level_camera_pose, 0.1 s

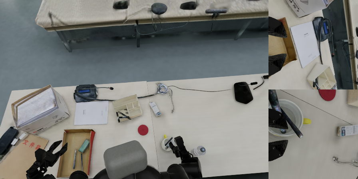R 278 1250 209, -11 82 56, 95 -9 31, 26. L -506 1089 179, 26 57 78, 94 2 -33, 39. Camera 1323, -2 88 48, 100 2 0
R570812302489582556595491531026 L374772295526557578594502467039

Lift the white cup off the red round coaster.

R569812303489582556595492531021 L374772295526557578594502467038
